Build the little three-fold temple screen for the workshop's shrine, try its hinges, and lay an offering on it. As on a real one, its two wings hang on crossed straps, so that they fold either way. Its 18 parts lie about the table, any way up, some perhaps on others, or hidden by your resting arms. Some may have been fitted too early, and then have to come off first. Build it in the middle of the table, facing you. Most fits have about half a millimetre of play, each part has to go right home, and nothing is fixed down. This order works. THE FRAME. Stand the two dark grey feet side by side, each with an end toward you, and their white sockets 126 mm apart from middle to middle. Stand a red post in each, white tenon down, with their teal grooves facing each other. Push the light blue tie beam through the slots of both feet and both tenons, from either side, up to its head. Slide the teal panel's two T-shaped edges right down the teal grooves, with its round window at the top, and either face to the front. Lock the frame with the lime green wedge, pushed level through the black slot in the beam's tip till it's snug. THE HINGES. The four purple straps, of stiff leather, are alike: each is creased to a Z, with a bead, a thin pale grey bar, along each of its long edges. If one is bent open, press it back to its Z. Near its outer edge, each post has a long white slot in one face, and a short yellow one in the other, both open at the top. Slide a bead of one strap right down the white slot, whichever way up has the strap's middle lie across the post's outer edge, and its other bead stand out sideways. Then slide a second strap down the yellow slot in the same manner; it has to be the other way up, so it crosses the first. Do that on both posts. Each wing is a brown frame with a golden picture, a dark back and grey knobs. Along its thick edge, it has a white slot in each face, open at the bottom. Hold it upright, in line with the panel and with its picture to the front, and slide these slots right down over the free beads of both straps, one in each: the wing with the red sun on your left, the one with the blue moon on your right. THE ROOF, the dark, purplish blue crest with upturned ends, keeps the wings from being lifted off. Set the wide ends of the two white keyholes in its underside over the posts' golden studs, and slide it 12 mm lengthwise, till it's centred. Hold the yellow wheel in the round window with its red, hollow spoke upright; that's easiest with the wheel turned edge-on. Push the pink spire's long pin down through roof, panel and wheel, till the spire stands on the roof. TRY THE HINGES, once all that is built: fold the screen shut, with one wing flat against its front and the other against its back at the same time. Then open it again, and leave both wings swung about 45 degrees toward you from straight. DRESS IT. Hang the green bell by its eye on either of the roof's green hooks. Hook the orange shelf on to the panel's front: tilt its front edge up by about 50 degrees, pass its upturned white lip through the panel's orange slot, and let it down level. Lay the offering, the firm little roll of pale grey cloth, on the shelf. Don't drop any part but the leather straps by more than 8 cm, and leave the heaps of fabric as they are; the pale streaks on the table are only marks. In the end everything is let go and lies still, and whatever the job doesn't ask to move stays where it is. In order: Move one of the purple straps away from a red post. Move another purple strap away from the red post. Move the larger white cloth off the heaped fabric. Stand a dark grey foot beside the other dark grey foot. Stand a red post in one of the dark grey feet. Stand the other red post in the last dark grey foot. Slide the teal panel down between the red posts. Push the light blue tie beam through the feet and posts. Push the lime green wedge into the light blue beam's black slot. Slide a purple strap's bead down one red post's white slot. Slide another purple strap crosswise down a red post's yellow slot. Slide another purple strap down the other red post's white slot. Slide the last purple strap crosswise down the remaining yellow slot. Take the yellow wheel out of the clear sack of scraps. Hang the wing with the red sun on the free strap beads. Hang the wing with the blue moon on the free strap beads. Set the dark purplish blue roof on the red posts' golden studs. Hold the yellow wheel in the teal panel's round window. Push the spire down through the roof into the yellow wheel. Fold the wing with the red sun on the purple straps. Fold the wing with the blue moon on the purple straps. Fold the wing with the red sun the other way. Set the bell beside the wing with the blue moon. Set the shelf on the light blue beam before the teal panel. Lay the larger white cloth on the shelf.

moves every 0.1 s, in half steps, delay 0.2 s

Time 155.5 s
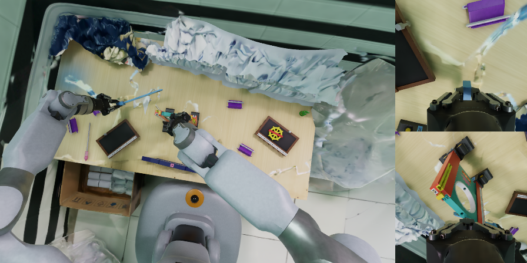C586 R471690281468584543428508431000e561589198 L406737299532593516481490598016e381618211

R500510496 L470532468488538513490e515542517
R498508495 L472524473492528510490e511532511
R498508495 L484512485494516504490e508518507
R498508495 L493504495497506503490e505508504
R498508495
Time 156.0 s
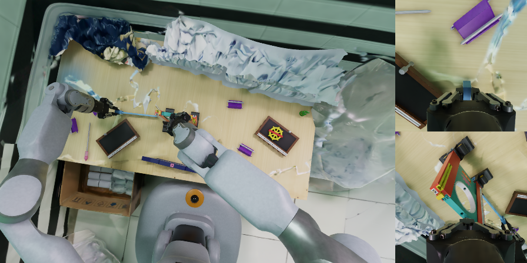C586 R471690281468584543428508431000e561589198 L399744291526596497513499599016e384627215

R498508495 L506500502
R498508495
R498508495
R498508495
R498510495
R498508495
R498508495
R498510495
R498508495
R499508493
R499508493
R500508496
R498510495 L501500498
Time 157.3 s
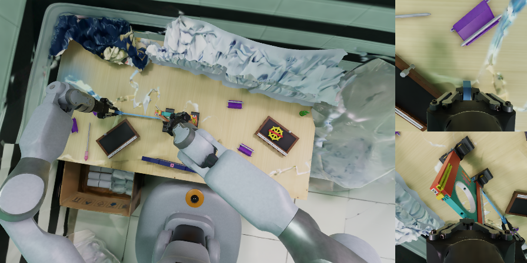C586 R471690281468584543428508431000e561589198 L399745292525597497514499599016e385628215

R499508493 L501498498
R499508493 L508498497
R498510495 L512498498
R498508495 L512500496
R499508493 L510500497
R499508493 L510500497
R498508495 L510500497
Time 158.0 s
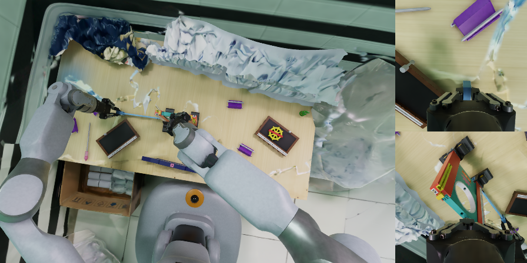C586 R471690281468584543428508431000e561589198 L402744291526597497514499599016e385627215

R498508495 L507500499
R499508493 L507500499
R499508493 L509500499
R498508495 L507498499
R498508495 L509498499
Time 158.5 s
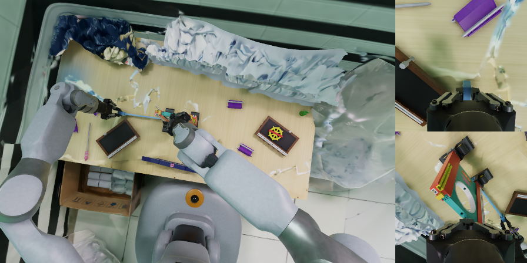C586 R471690281468584543428508431000e561589198 L403744291525597497514499599016e385626215

R499508493 L511500500
R499508493 L508500501
R498508495 L504500500
R498508495
R499508493
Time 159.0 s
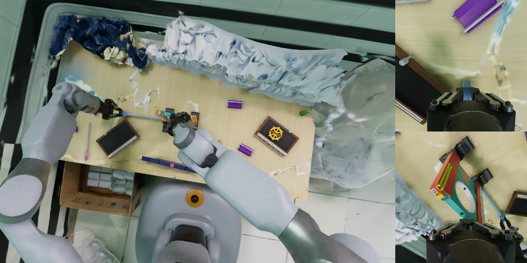C586 R471690281468584543428508431000e561589198 L405744290525597497514499599016e385626215

R499508493
R498508495
R498508495
R499508493
R499510493
R498508495
R498508495
R499508493
R499508493
R498508495
R498508495 L502500501502500501508
R499510493
R499508493 L513498499
R498508495 L523500496
R498508495 L529500497
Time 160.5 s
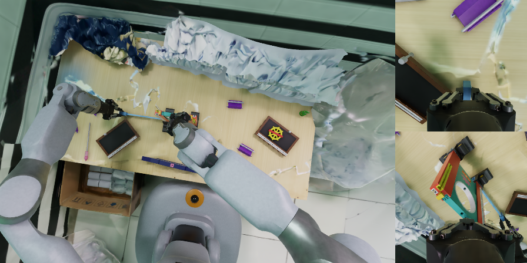C586 R471690281468584543428508431000e561589198 L406744290525597498514499599016e385625215

R499508493 L532500496
R499510493 L530498495
R498510495 L530498495
R498508495 L530500495
R499508493 L532500496
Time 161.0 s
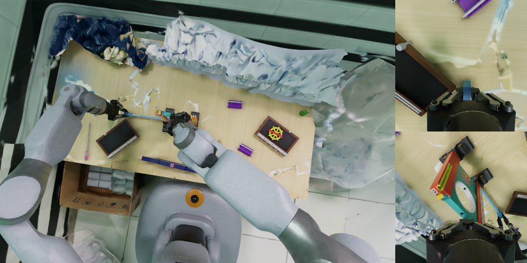C586 R471690281468584543428508431000e561589198 L412744289525597498514499599016e385624215

R499508493 L532500496
R498508495 L532498496
R498508495 L533498494
R499508493 L535498495
R499508493 L534500496
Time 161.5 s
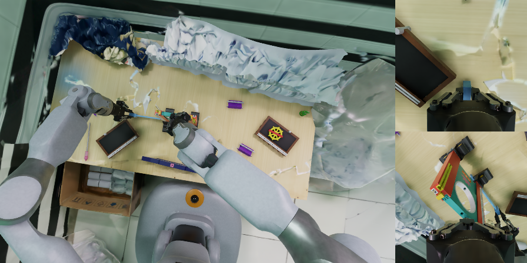C586 R471690281468584543428508431000e561589198 L418744288525597498514499599016e387622216

R498508495 L532500496
R498508495 L532498496
R499508493 L532498496
R499508493 L530498495
R499508493 L526498495
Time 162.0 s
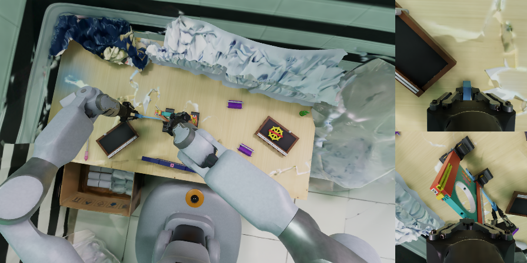C586 R471690281468584543428508431000e561589198 L425744287525597498514499599016e388622217

R499508493 L523498496
R498508495 L516498498
R499510493 L513498499
R499508493 L513500499
R498508495 L515500500
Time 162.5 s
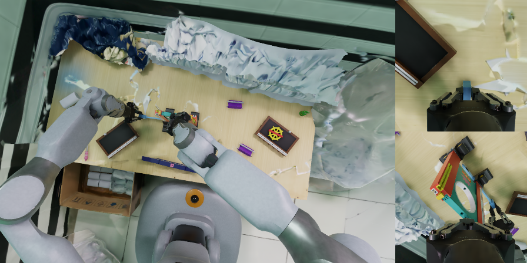C586 R471690281468584543428508431000e561589198 L429744286525597498514499599016e389621217

R499510493 L516498498
R499508493 L516498498
R499508493 L513498499
R499508493 L509500499
R499508493 L506500500
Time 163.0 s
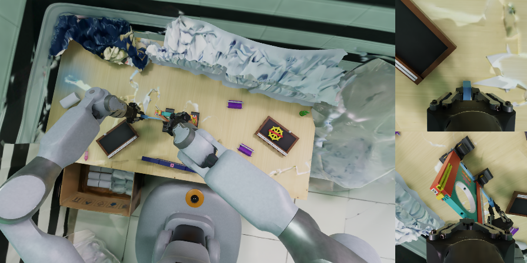C586 R471690281468584543428508431000e561589198 L431744286525597498514499599016e389621217

R499510493 L504500500
R499510493 L504500500
R499508493 L504500500
R499508493
R499508493
R499508493
R499508493
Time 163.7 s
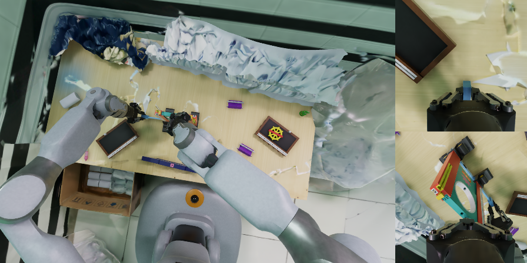C586 R471690281468584543428508431000e561589198 L432744286525597498514498599016e390621217

R499508493
R499510493
R499510493
R499508493
R499508493
R499508493
R499508493 L502498501
R499508493 L502498501502502501500
R499510493 L506500500
R499508493 L509500499
R499508493 L510500497
R499508493 L512500498
R499508493 L514500497
R499508493 L516500498
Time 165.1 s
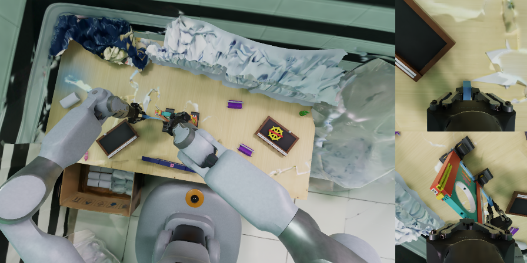C586 R471690281468584543428508431000e561589198 L433744286524597499515498599016e390620218

R499508493 L514500497
R499508493 L512500498
R499508493 L507500499
R499510493
R499508493
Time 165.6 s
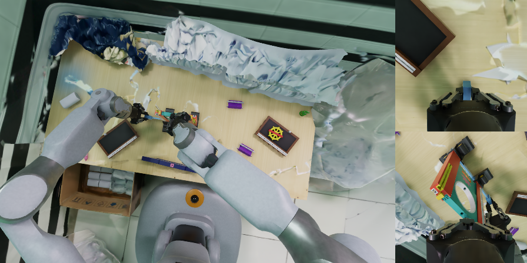C586 R471690281468584543428508431000e561589198 L436744286525597498515498599016e391620218

R499508493
R499508493
R499508493
R499510493
R499510493
R499508493
R499508493
R499508493
R499508493
R499510493
R499508493 L500500500
R499508493 L503500499
R499508493 L514500497
R499508493 L523500496
R499510493 L530500495
R499510493 L530500495
R499508493 L528498496
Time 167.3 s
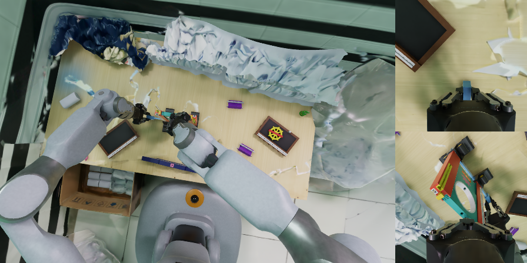C586 R471690281468584543428508431000e561589198 L440744285525597499515498599016e392620219

R499508493 L528498496
R499508493 L530500495
R499508493 L528500494
R499508493 L519500497
R499508493 L514500497
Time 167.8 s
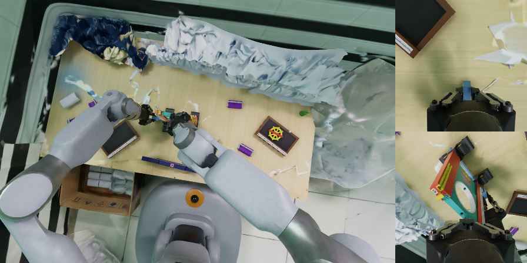C586 R471690281468584543428508431000e561589198 L446744284525597499515498599016e394620220

R499508493 L516500498
R499508493 L516500498
R499508493 L514500497
R499508493 L512500498
R499508493 L512500498
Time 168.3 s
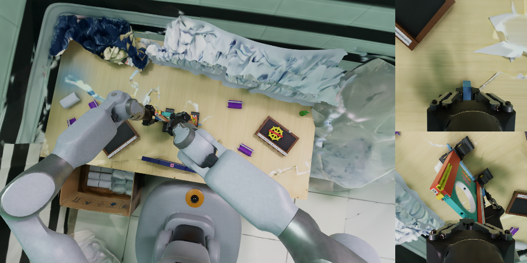C586 R471690281468584543428508431000e561589198 L449744284525597499515498599016e395619220

R499508493 L512500498
R499508493 L512500498
R499508493 L512500498
R499508493 L509500499
R499508493 L509500499
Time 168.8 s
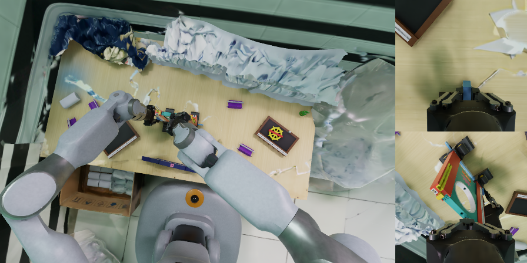C586 R471690281468584543428508431000e561589198 L450744283524597499515498599016e396619221

R499508493 L509500499
R499508493 L509500499
R499508493 L509500499
R499508493 L507500499
R499510493 L507500499
R499510493 L507500499
R499508493 L507500499
R499508493 L507500499
R499508493 L507500499
R499510493 L507500499
R499510493 L507500499
R499508493 L504498500500500500514
R499508493 L500498500500500500514
R499510493 L491500501499500502510
R499510493 L486498503
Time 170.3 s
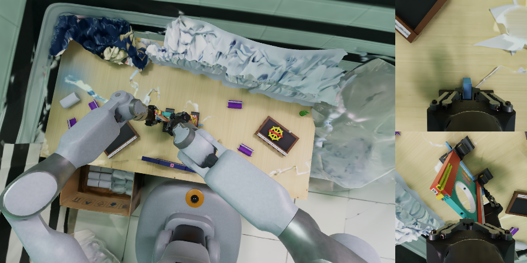C586 R471689281468584543428508431000e561589198 L452744283525597498515498599027e396619221

R499508493 L479466504
R499508493 L472436506
R499508493 L475452509
R499510493 L483486504
R499510493 L486504497
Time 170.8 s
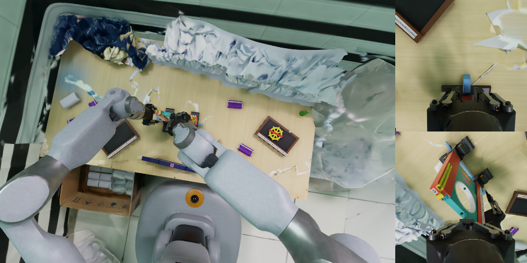C586 R471689281468584543428508431000e561589198 L450735284525597499515497599029e395616219

R499508493 L486504498
R499508493 L485504500
R499510493 L491502501
R499510493 L495500502
R499508493
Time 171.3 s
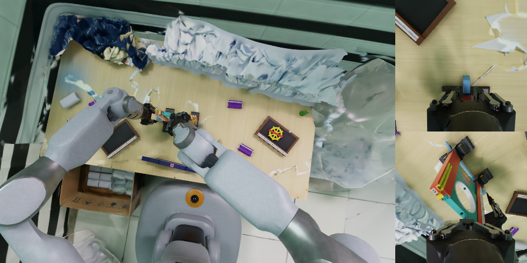C586 R471689281468584543428508431000e561589198 L449736283524597498515498599029e394615219

R499508493
R499510493
R499508493
R499508493
R499510493
R499474497
R500440500500500500500
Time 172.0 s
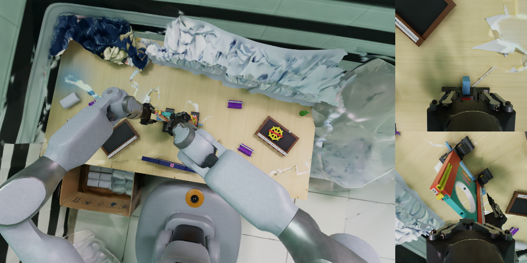C586 R471689281468584543428508431000e561588198 L449736284524597498515498599029e394615219

R499444508
R496472509
R499496502
R499496502
R499496502
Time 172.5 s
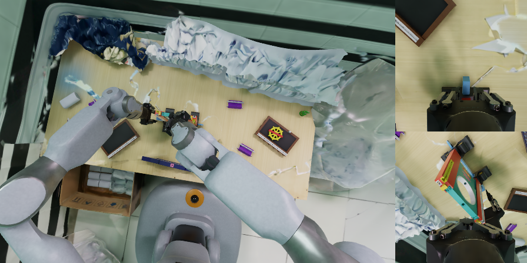C586 R471683281468584543428508431000e561582193 L449736284524597498515498599029e394615219

R499496502
hold
R520472519504508500500e500484489
R575406561514528497500e500444459
R637322599526548493500e500404420
R670262602535556495500e501388392
R661262572535552499500e498400389
R612328537526536500500e497434417
R549422513512516498500e498472462
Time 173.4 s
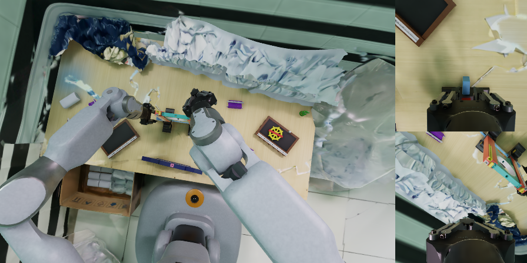C586 R502642299490574566408518466000e561568181 L449736284524597498515498599029e394615219

R512482503
hold
hold
hold
L499494491e494488493
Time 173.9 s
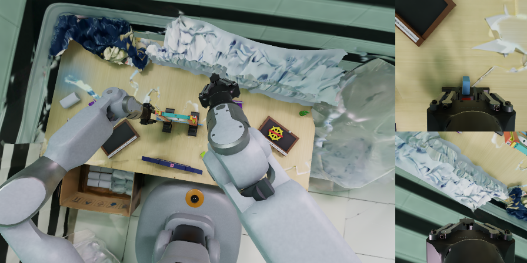C586 R508632300495571570406520473000e561562173 L449736284524597498515498599029e393612218

L491480470502502501500e485462483
L484464444e479434468
L478460422e476422458
L477468419497500501500e478430459
L484480438e484454470
L495492470e493480486
